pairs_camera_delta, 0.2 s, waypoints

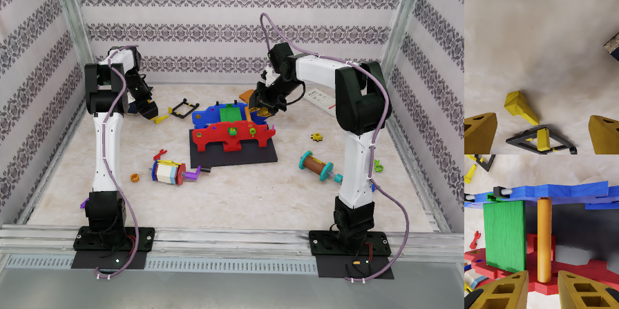R 73 -134 1126, -51 41 75, 86 31 41, 21. L -289 -156 1299, 24 60 77, -42 -65 63, 69. Camera 820, 0 -73 -69

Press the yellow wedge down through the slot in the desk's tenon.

R: position x=+0 y=+0 z=+0 rotation rx=+0.1 ry=+0.0 rz=+0.0 grip=-1 | L: position x=+5 y=+10 z=+12 rotation rx=+0.0 ry=-0.1 rz=-0.2 grip=+1
